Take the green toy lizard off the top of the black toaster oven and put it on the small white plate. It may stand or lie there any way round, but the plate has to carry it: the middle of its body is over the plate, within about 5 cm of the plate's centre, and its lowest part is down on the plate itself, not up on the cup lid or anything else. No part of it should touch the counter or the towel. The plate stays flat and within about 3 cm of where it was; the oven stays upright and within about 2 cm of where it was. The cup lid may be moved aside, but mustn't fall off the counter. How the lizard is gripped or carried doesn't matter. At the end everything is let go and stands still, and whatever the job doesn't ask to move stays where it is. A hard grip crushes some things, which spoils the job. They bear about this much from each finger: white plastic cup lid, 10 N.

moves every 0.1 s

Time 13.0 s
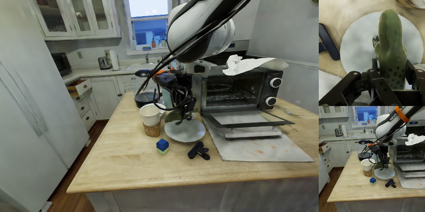C528 R517568355501600500462500592042e588447276

R496511496
R496510496
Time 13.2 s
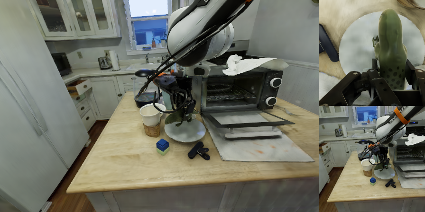C528 R517569355501600500462500592042e587448277

R496509496
R496508496
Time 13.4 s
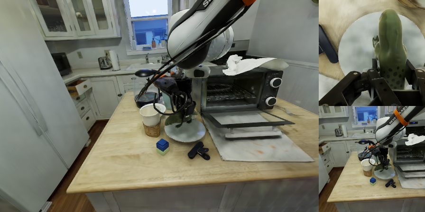C528 R517571355501600500462500592042e587448277

R496505497
R496503497
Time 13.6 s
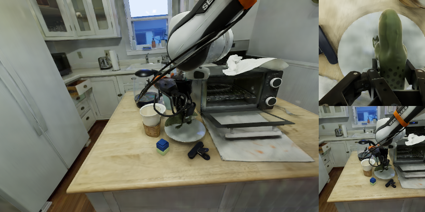C528 R517572355501600500462500592042e587449277

R496501497
R496500497
